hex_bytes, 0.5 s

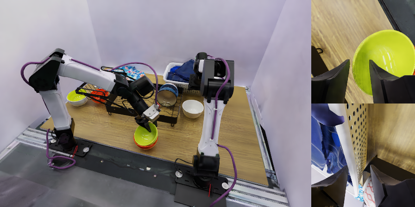R 215 556 825, 12 84 53, -20 55 -81, 40. L -12 563 496, 59 71 -39, -69 19 -70, 35. Camera 652, 0 65 76, 100 0 0

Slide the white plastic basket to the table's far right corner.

7FD80880280080080082A7F58057FF80880380794E
